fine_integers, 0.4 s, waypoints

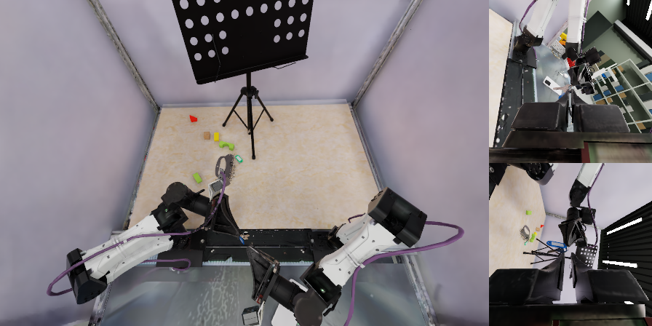R -63 25 258, 51 86 -4, -21 18 96, 14. L -5 64 263, -37 -93 6, -58 28 77, 2. Camera -111 19 860, 48 3 -87, 0 -100 -4
-6262,2518,25779,2528,19272,17058,1415,-468,6417,26322,13044,-7757,2508,189

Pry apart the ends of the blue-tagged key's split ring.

-5503,1678,26247,3875,18178,16863,1340,-406,6322,26587,13990,-5698,295,0
